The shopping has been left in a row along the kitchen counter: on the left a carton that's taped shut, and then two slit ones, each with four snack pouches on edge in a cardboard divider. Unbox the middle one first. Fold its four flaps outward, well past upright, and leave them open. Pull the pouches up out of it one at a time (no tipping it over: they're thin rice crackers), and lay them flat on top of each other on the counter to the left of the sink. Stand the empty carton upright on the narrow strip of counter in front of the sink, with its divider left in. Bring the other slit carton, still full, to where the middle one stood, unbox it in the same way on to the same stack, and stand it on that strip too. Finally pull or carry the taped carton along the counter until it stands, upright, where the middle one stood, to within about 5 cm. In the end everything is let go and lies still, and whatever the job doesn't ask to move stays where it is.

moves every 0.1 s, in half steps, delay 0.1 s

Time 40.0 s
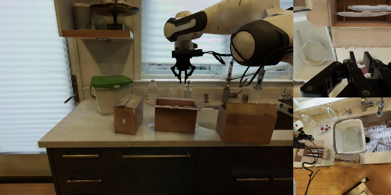C518 R554553469508600503406506533022e580499351

R519478423496642512500
R520480416497644514500
R520482413497644514500
R519484414498638513500
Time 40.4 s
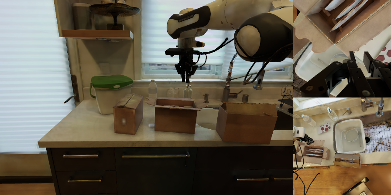C518 R557550463506600501450502587022e581495346

R516488418499630514500
R512492430500604512500
R509496437498580513500
R505498450496550509500
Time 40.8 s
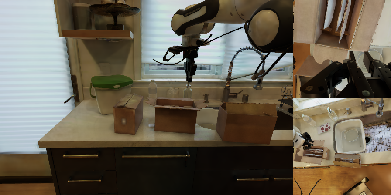C518 R559549457503600501503499600022e583490340

R501500460498530508500
R499500468497518507500
R499500470497512507500
R500498472496508505500
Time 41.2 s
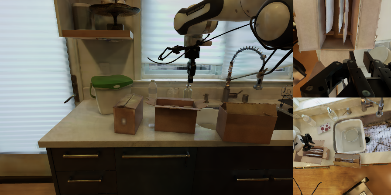C518 R559549455502600501513499599022e585488338

R499496475499506505500
R498494478499506505500
R499494482
R498496489
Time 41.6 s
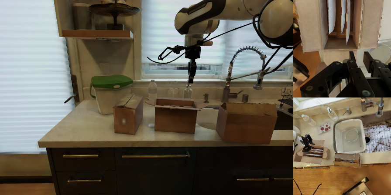C518 R560549453501600500516500599022e586487336

R498500497
R497502502
R498504504
R499502505
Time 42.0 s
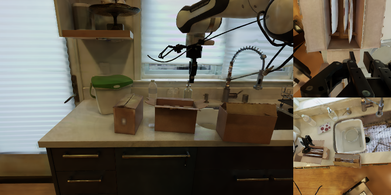C518 R559548451500600500516500599022e587486335

R499500505
R499500505
R499500505
R500500504
R500500504
R500500504
R500524504497498499500
R500548504
R501588502493498500500
R503620498491496501500
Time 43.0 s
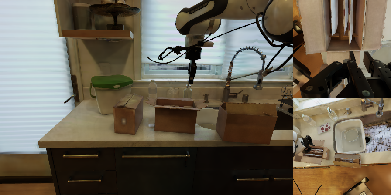C518 R559553452500600499517501599022e586487336

R506626494489496502500
R506620494489494502500
R506598494492494502500
R507578496495494503500
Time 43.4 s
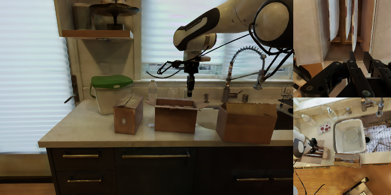C518 R559571452500600494517506598022e583489338

R504566495497494502500
R504562495499494503500
R501558495499494503500
R501554495499494503500
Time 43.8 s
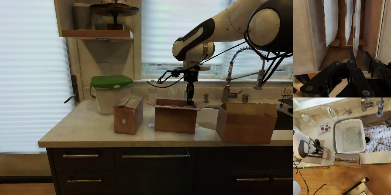C518 R559579452500600493517507598022e582490340

R500538493499494503500
R501522495499494503500
R501510495499494503477
R500504496498494504477
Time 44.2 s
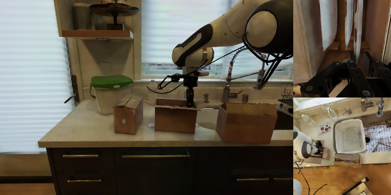C518 R560585452501600493517506598019e581491341

R500504496498494504481
R499504494498494504489
R501504495499494503489
R500504493499496503489
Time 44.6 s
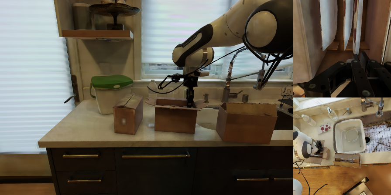C518 R560585452500600493516507599011e582491341

R500504493
R500504493
R500504493
R499504494
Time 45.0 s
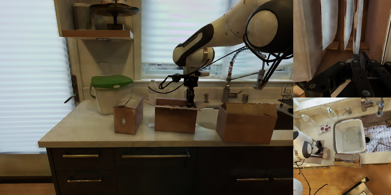C518 R560585452499600493514507599011e582491341

R499504494
R499504494
R499504494
R499504494
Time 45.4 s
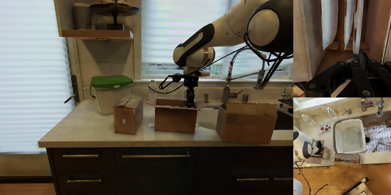C518 R560585452499600494514506599011e582491341

R499504494
R500504496
R500502496
R500502496
R500502496
R499480498
R499458498
R498432501
R497408507
R497380514
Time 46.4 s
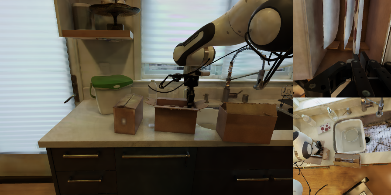C518 R559582450498600492514508599011e583490340

R498362515
R499338514507502496490
R503322512509504495490
R505330516509492492490
